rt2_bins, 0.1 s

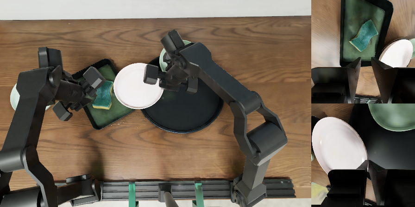R 358 10 107, 3 35 -94, -8 -93 -35, 0. L 304 255 141, 22 -26 -94, 62 -71 34, 23. Camera 63 34 781, 33 1 -95, 0 -100 0

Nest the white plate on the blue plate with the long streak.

0 130 131 128 128 128 132 255 129 119 130 128 128 121 185
